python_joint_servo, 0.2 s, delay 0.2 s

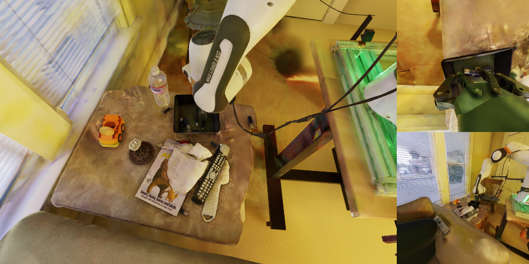R joints 5 62 -7 -112 34 170 -28, 511 -60 30, -2 1 -100, 5 100 1, 51. Camera 496 383 721, 4 -45 -89, -100 -9 0
arm.servo_j([0.086, 1.075, -0.118, -1.952, 0.600, 2.961, -0.495])
arm.gripper.move(0.051)

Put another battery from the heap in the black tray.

arm.servo_j([0.087, 1.072, -0.115, -1.954, 0.602, 2.985, -0.468])
arm.gripper.move(0.011)
